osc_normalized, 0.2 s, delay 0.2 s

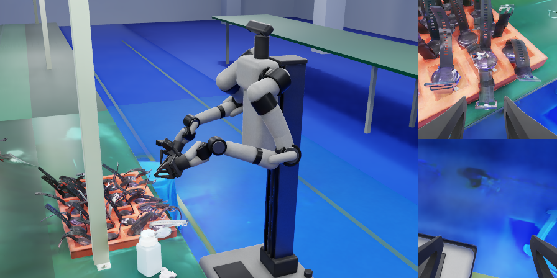R 367 -287 -85, 56 13 -82, 21 -98 -2, 89. L 512 129 80, 77 -44 -45, -48 -88 4, 37. Base. Camera 928 1781 834, -33 -88 -34, -94 35 0

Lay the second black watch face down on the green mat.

[0.000, 0.000, 0.000, 0.000, 0.000, 0.000, -0.99, 0.000, 0.000, 0.000, 0.000, 0.000, 0.000, 0.15, 0.000, 0.000, 0.000]
